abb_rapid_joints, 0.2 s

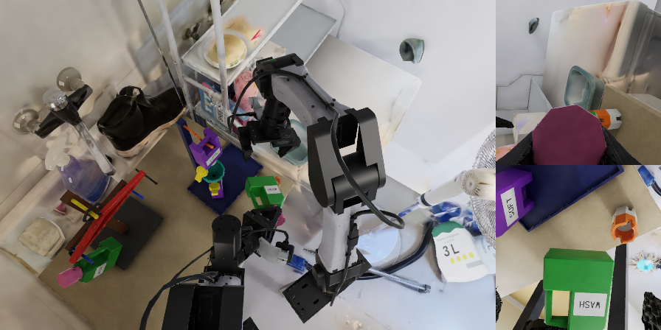R joints -16 114 89 -77 -15 2, 322 -196 257, -13 30 -94, -37 -90 -24, 94. L joints -39 97 15 50 37 96, 187 -135 221, 14 -90 -41, -32 35 -88, 33. Camera 71 30 987, 32 -23 -92, -58 -81 0
T_ROB_R: MoveAbsJ [-16.4,114.2,88.5,-76.9,-14.6,2.5], vmax, fine, tool0;
T_ROB_R: g_MoveTo 93.6;
T_ROB_L: MoveAbsJ [-38.8,97.1,15.5,50.1,37.3,96.0], vmax, fine, tool0;
T_ROB_L: g_MoveTo 33.1;

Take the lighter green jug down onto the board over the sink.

T_ROB_R: MoveAbsJ [-16.3,115.5,86.4,-79.5,-15.9,3.2], vmax, fine, tool0;
T_ROB_R: g_MoveTo 94.0;
T_ROB_L: MoveAbsJ [-38.9,97.2,14.9,54.8,35.9,96.7], vmax, fine, tool0;
T_ROB_L: g_MoveTo 0.0;
